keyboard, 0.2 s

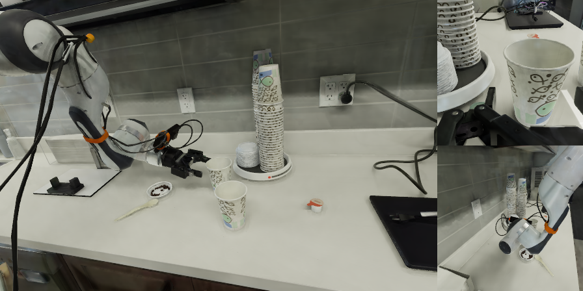R -86 376 683, 92 24 -31, -33 2 -94, 88. Camera 463, -5 40 92, 99 12 0

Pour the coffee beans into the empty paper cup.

> a10 r10 w4
